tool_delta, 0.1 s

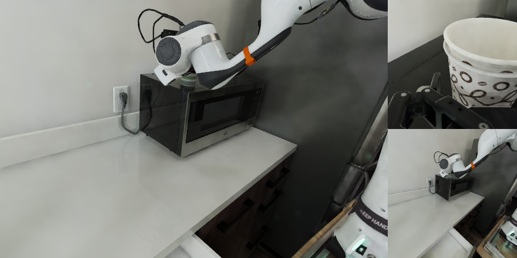R -6 143 900, 14 26 96, 99 0 -15, 88. Camera 503, 5 41 91, 99 -12 0

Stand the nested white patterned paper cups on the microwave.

R497501499501500500499
